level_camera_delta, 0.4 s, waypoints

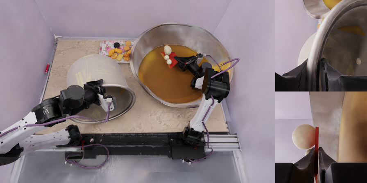R 268 812 640, -61 -2 79, -5 100 -1, 5. L -128 643 356, 61 36 70, 12 84 -53, 19. Camera 965, 4 89 45, 100 -4 0

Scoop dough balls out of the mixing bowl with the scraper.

R560519526494499468495 L497500501501499499481
